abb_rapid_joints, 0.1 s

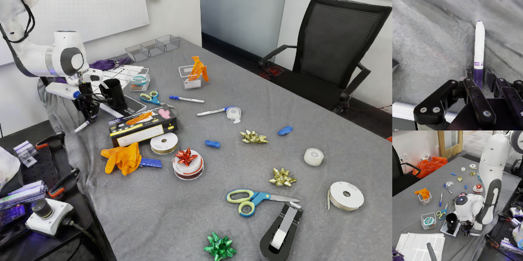R joints -1 26 21 -150 -35 161 25, 317 167 15, -15 -8 -98, -45 89 -1, 28. Camera 269 -722 611, 40 62 -67, 81 -58 -6
MoveAbsJ [-1.5,25.6,21.3,-149.8,-34.9,161.1,24.9], vmax, fine, tool0;
g_MoveTo 27.9;

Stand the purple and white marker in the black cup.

MoveAbsJ [-1.7,25.3,21.4,-150.3,-34.7,161.4,24.8], vmax, fine, tool0;
g_MoveTo 0.0;
